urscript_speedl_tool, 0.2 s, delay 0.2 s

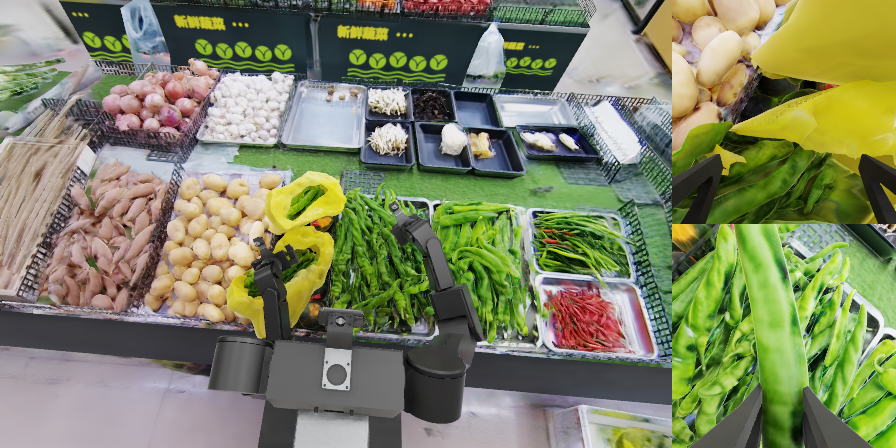R 241 1108 705, -16 80 57, 81 -22 54, 25. L -174 1145 617, 7 63 78, 88 -41 25, 99. Camera 1327, 2 84 54, 100 -2 0

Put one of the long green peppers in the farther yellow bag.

speedl(in_tool([-0.005, -0.001, 0.001, 0.01, -0.01, -0.01]), a=5) # right
rq_move(204) # right
speedl(in_tool([0.000, 0.000, 0.000, 0.00, 0.00, 0.00]), a=5) # left
rq_move(2) # left
